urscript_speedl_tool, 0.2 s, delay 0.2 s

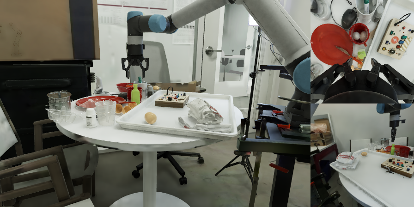R -97 159 1149, 0 100 0, 100 0 3, 63. Camera 320, 0 25 97, 100 -1 0

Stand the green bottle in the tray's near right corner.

speedl(in_tool([0.000, -0.003, 0.094, 0.01, 0.00, -0.02]), a=5)
rq_move(66)
